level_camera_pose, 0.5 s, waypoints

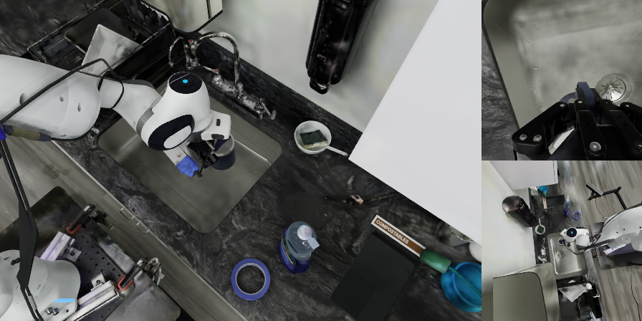R -127 880 466, 0 100 -1, -64 1 76, 14. Camera 955, -2 88 47, 100 2 0
R468720366500600499436501576014

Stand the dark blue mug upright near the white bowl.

R490709360499600499437501577000
